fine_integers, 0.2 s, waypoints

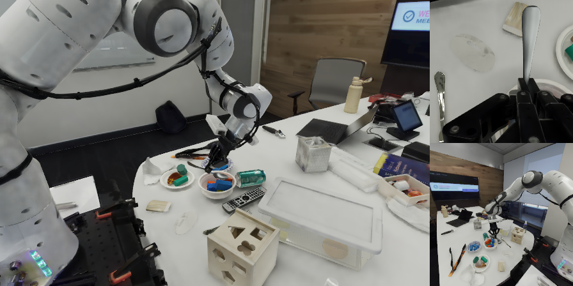R 509 165 150, -56 16 -81, 27 96 1, 7. Camera 136 -521 646, 45 77 -45, 86 -51 -1
50914,16467,14955,-3445,-24978,-1198,668

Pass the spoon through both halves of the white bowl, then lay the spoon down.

51764,16174,13721,-3487,-25055,-926,37
